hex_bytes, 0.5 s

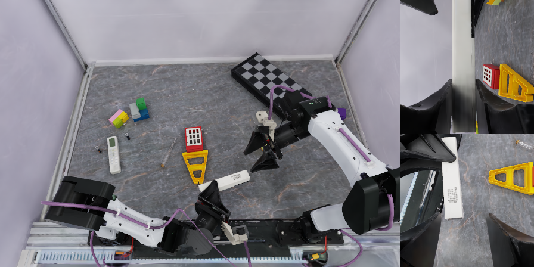R 119 743 333, -87 41 -27, -21 18 96, 58. L 21 795 266, 57 14 81, 5 98 -20, 24. Camera 955, -3 87 49, 100 3 0

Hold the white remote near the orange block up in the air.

79D7F18A88C47D87F65238037FF7FA800800800C5C
